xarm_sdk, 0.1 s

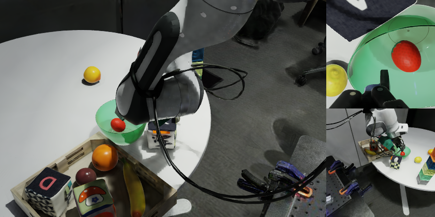R 632 -95 111, 47 -11 -88, 20 98 -1, 55. Camera 149 545 830, 38 -64 -66, -86 -51 0
arm.set_servo_cartesian([631.9, -94.8, 110.7, -179.2, 28.6, 168.7])
arm.set_gripper_position(531)

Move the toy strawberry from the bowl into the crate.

arm.set_servo_cartesian([642.5, -93.4, 104.3, -180.2, 28.8, 167.3])
arm.set_gripper_position(535)
